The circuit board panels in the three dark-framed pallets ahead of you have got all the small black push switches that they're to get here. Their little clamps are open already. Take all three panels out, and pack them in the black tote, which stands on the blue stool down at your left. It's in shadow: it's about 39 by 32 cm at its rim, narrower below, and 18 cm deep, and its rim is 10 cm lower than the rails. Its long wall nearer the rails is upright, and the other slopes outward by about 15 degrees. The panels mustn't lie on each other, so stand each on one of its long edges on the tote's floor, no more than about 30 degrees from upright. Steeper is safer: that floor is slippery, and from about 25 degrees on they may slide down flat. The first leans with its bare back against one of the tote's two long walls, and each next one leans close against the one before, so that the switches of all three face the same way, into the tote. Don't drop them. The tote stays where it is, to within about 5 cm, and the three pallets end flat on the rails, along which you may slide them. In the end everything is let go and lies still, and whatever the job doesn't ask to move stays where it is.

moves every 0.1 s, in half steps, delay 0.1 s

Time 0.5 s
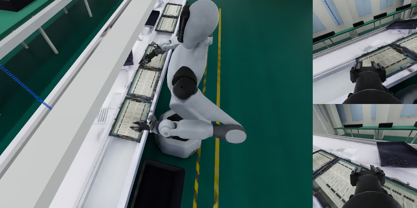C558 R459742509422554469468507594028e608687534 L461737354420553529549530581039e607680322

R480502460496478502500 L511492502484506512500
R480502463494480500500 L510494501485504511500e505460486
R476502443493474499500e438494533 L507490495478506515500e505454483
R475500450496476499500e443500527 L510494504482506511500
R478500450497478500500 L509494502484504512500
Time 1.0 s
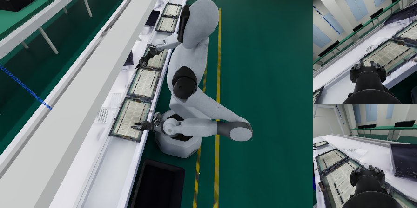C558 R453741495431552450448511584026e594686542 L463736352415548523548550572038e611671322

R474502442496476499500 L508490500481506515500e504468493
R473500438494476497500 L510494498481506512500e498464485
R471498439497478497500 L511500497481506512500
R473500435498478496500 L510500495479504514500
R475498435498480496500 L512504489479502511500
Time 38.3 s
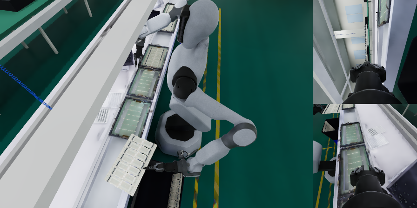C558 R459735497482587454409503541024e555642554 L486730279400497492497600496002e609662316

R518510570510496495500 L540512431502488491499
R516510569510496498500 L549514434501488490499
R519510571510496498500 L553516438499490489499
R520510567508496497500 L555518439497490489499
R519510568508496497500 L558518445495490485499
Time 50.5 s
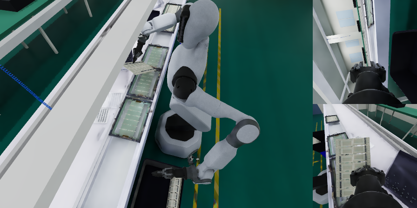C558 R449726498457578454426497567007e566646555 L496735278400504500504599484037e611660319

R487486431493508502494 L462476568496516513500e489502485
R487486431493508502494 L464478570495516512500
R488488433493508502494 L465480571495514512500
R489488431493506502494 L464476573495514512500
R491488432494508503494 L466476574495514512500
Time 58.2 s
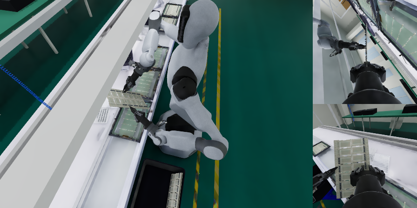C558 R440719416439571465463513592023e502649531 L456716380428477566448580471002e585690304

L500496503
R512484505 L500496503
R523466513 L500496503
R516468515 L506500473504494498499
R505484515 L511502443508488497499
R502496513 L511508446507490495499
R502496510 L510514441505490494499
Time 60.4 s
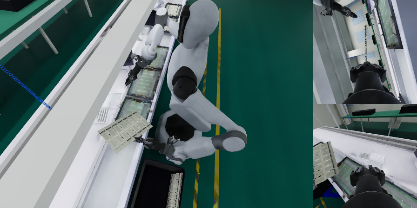C558 R443715429439571465464514592023e515649541 L469722322406479525474595482002e603673311

R501498514 L523514424508486491499
R502498513 L523514424507486493499
R502498513 L526514424507486493499
R502498513e519508512 L527514425508486491499
R502498513e519510512 L527514425505486491499
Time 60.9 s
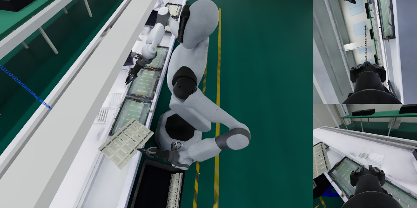C558 R443715433439571466464513592023e519649543 L475724305402484513482598488002e605669313

R502498513 L527514425505486491499
R502498513 L529516423507484490499
R502498513 L530516428505486491499
R503500511 L532514429505486491499
R502500513 L534514426505486491499
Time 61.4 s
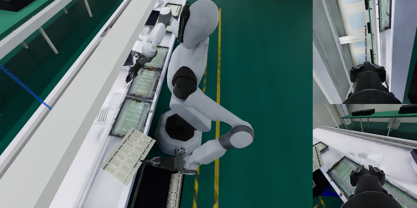C558 R443715436438571466464514592023e523650546 L481727288401490500490599492002e607665314

R502500513 L536514427504486490499
R502500513 L537516429502486489499
R502500513 L542514430504486490499
R502500513 L542514433504488490499
R502498513 L548516435501488487499
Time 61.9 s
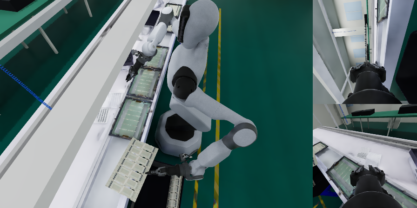C558 R443715439439571466464514592023e526650547 L489730272401498489499600497002e608661315

R504498514 L552518436498488487499
R502498513 L554518441499488489499
R502498513 L558520445499490486499
R502498513 L564520450495490482499
R501498514 L565520451495490482499
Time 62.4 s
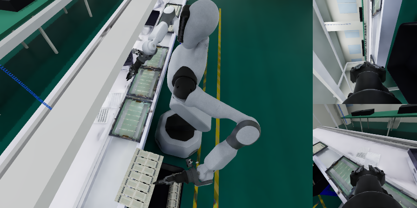C558 R443715443439571465464514592023e530650549 L503736260403511480512599496002e610654316

R502500515 L564524453492490476499
R501498517 L557526455491490471499
R502498513 L544516467492492476499
R501498514 L529512477493496475499
R502500515e519486506 L519516485491496471499
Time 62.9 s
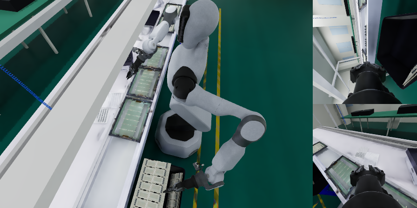C558 R443715446439571465464514592023e534649550 L515742252409530472533594492002e611646318

R502500513e513482504 L511506488493498481499
R499498516 L503506497495500479499e505476512
R499496516 L503514494493498469499e505470515
R499498513 L498500496493498481499
R499498513 L492500503495500482499
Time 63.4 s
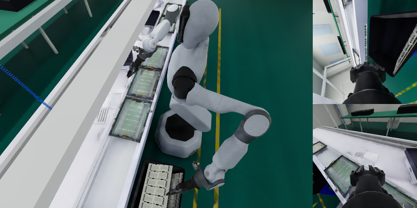C558 R443715449439571465464514592023e537648552 L517745249418547468553584487002e611638319

R499500516 L496510502493500475499
R499498516 L490504502493502478499e508494515
R499498513 L486504506496502480499e515508522
R499498513 L485500502495500482499
R499500516e514484502 L482500505493502481499
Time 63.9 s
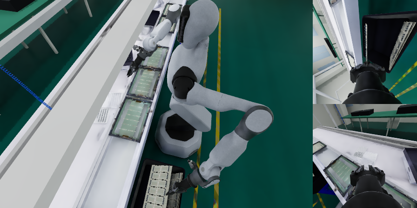C558 R444715452439571465464514592023e540647552 L517748249430562465570570484002e611636321

R499500513e511482502 L486502506495502485499e508510510
R498498509 L489500506498502493499e515520516
R497498503 L492494500
R497496503 L494494500
R497496503 L497496500
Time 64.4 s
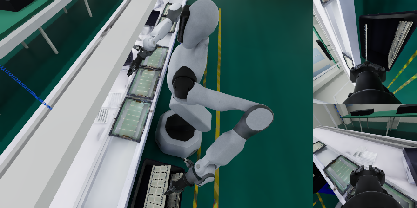C558 R444715453439571465464514592023e541646553 L516749250434566464574564483001e612636321

R499498501 L497496500
hold
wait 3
L514528496498500487499
L527556494494500473499
L522554496495500476499e500528492
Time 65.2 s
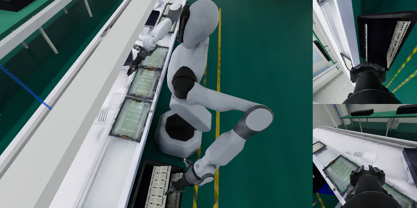C558 R444715454439571465464513592023e542645553 L518753249441571462580557481001e611637320

L521554497496500478499e506540497
L521560495495500476499
L518554495493500478499
L522558493496500478499e491536481
L529568491496500475499e489544479
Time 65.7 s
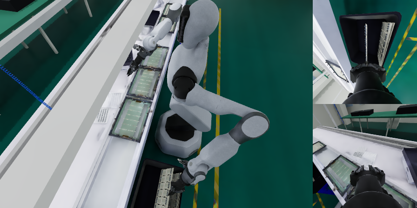C558 R444715454439571465464513592023e542645553 L523767249456580459590538478001e608643315

L526568489495498476499
L524560489493498481499
L519550491495500485499
L519542491498500487499
L518534489497498489499
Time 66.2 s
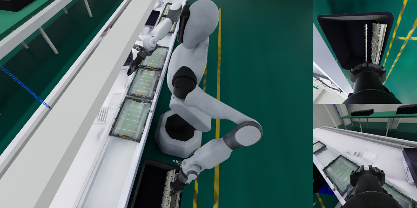C558 R444715454439571465464513592023e542645553 L527780248469585457595523477001e605650310

L515528489497498492499
L510518492
L509516490
L511516488498500496499
L511516491
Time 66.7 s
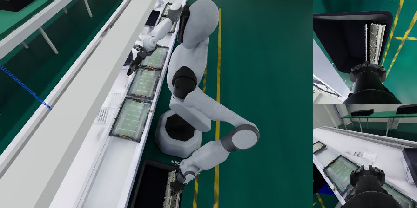C558 R444715454439571465464513592023e542645553 L528785248472585456595520477001e603653308

L511516491497498494499
L511516491497498494499
L507516493
L509512490
L509506490
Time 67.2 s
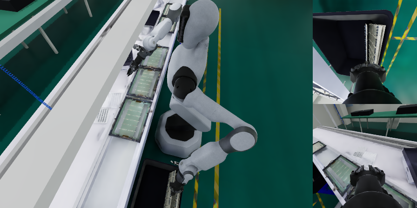C558 R444715454439571465464513592023e542645553 L529788248474585455596518477001e602655307

L507502490
L505502491
L505502491
L508502491
L505502494
L504500496
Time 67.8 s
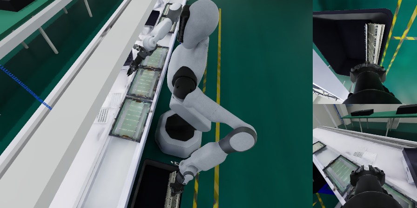C558 R444715454439571465464513592023e542645553 L529788247474585455596517477001e602656307

hold
hold
L501500499500500500514
L500500500500500500510
L500500500500500500507
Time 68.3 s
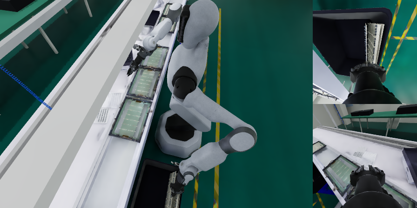C558 R444715454439571465464513592023e542645553 L530788247474585455596517477010e602655307

hold
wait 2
L500466500
L500430500
L495402506500502500527
L491392510501502501527
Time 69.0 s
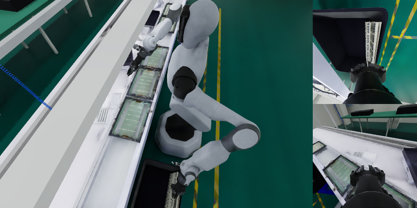C558 R444715454439571465464513592023e542645553 L531777245475585454596516478017e604649308

L491432510501502501520
L492474509500502500506e514496518
L494500513e512514511
L491500510
L492500509
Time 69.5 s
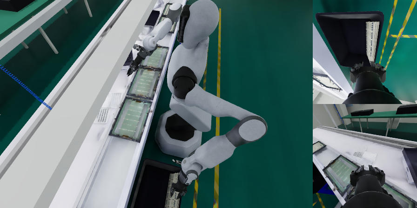C558 R444715454439571465464513592023e542645553 L530768245475585454596516478037e606642312

L495500509
L496500507
L497500506
hold
hold
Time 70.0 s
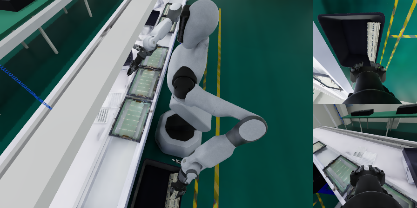C558 R444715454439571465464513592023e542645553 L530768247475585455596516477037e606642312

hold
hold
hold
hold
hold
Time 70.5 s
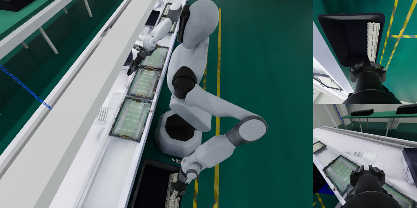C558 R444715454439571465464513592023e542645553 L530768247475585455596516477037e606642312

hold
hold
hold
hold
hold
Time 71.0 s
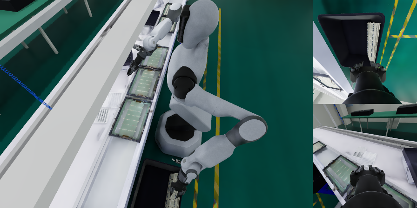C558 R444715454439571465464513592023e542645553 L530768247475585455596516477037e606642312

hold
hold
hold
hold
hold
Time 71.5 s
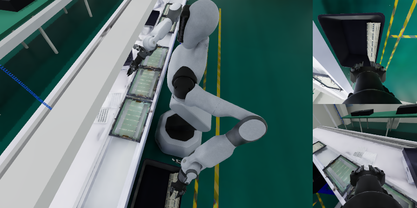C558 R444715454439571465464513592023e542645553 L530768247475585455596516477037e606642312

done
